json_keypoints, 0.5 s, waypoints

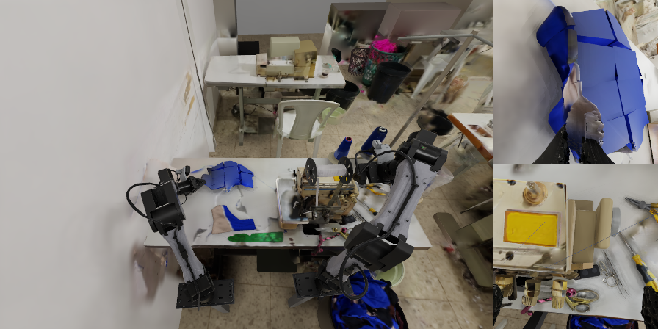R 271 -386 306, 45 1 -89, -2 -100 -2, 94. L 475 254 49, 53 -71 -46, -12 -60 79, 9. Camera -115 58 895, 63 -3 -78, -7 -100 -2
{"right": {"points": [217.1, -387.2, 413.5, 271.9, -329.1, 307.3, 269.4, -443.0, 304.9]}, "left": {"points": [410.5, 339.7, 104.4, 472.8, 245.7, 61.0, 476.4, 263.3, 38.0]}}

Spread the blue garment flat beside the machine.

{"right": {"points": [217.0, -387.1, 413.5, 271.8, -328.9, 307.4, 269.4, -442.9, 304.9]}, "left": {"points": [411.0, 339.2, 105.8, 471.6, 239.7, 68.4, 477.6, 268.9, 31.0]}}
